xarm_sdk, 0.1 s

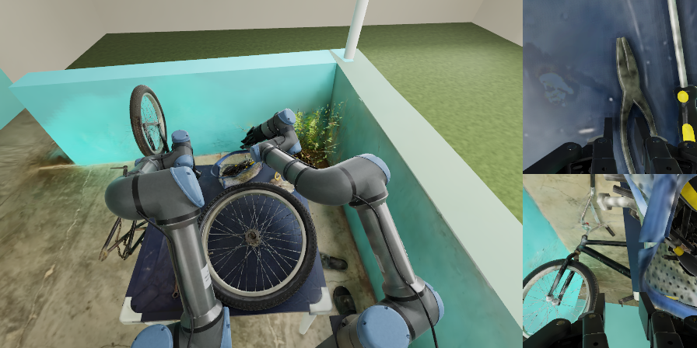R 844 55 169, 27 67 -69, -96 17 -21, 31. L 742 343 20, 0 8 -100, 25 96 8, 21. Camera -88 15 969, 67 -4 -74, -7 -100 -2
right.set_servo_cartesian([844.5, 54.8, 169.5, -163.4, 44.0, -88.4])
right.set_gripper_position(305)
left.set_servo_cartesian([742.3, 342.7, 19.5, 175.3, -0.9, 165.5])
left.set_gripper_position(201)

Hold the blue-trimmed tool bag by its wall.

right.set_servo_cartesian([834.1, 48.1, 142.0, -163.6, 43.9, -88.5])
right.set_gripper_position(309)
left.set_servo_cartesian([744.5, 337.7, 60.6, 174.9, -0.8, 164.9])
left.set_gripper_position(206)
